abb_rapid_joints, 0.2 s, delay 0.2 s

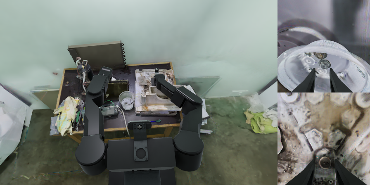R joints -56 20 71 -62 -66 -37 62, 585 -155 39, 29 0 -96, 4 -100 1, 33. L joints 72 -8 -99 16 -7 -60 4, 628 236 25, 19 10 -98, -95 26 -16, 23. Camera -119 -3 1198, 48 0 -88, -4 -100 -2
T_ROB_R: MoveAbsJ [-56.3,19.8,71.4,-62.3,-66.0,-36.8,61.7], vmax, fine, tool0;
T_ROB_R: g_MoveTo 32.8;
T_ROB_L: MoveAbsJ [72.1,-7.5,-98.8,15.7,-6.9,-60.1,3.7], vmax, fine, tool0;
T_ROB_L: g_MoveTo 22.9;

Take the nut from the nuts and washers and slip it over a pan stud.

T_ROB_R: MoveAbsJ [-56.4,20.0,71.4,-62.5,-65.9,-36.7,61.5], vmax, fine, tool0;
T_ROB_R: g_MoveTo 33.9;
T_ROB_L: MoveAbsJ [71.4,-6.7,-98.9,15.3,-7.1,-60.0,3.8], vmax, fine, tool0;
T_ROB_L: g_MoveTo 24.0;
